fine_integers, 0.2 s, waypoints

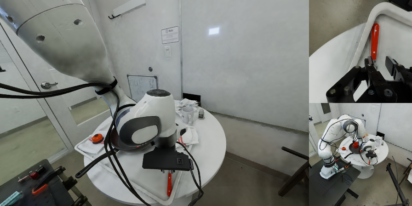R 454 -283 60, 0 0 -100, -44 90 0, 32. Camera 208 -462 517, 70 56 -44, 56 -81 -14
45409,-28343,6035,7137,-30550,0,3247

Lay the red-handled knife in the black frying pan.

45208,-28221,5260,7158,-30498,-31,3233
